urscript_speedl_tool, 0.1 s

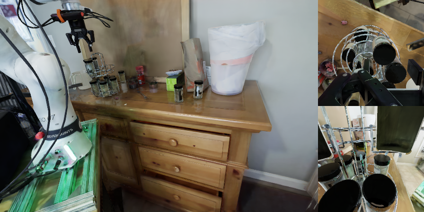R -417 73 897, -1 100 0, -100 -1 1, 61. Camera 357, -5 45 89, 99 10 0

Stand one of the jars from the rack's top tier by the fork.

speedl(in_tool([0.000, 0.005, 0.097, 0.00, 0.00, 0.00]), a=5)
rq_move(75)
